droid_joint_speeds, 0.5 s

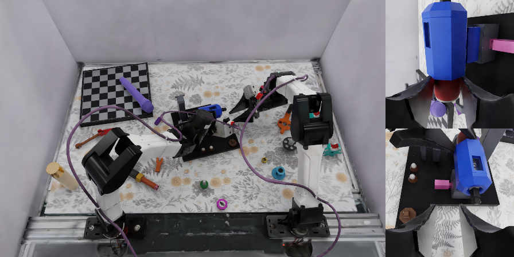R joints 5 131 100 -79 -76 -119, 387 -115 107, -17 96 -23, 97 21 14, 32. L joints -48 105 58 13 -22 56, 384 15 107, 80 -32 -51, -57 -14 -81, 39. Camera -181 24 963, 51 2 -86, 0 -100 -2

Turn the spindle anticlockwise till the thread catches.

[0.00, 0.00, 0.00, 0.00, 0.00, 0.00, 0.65, 0.16, 0.07, 0.46, -0.72, 0.43, -0.26, 0.73]
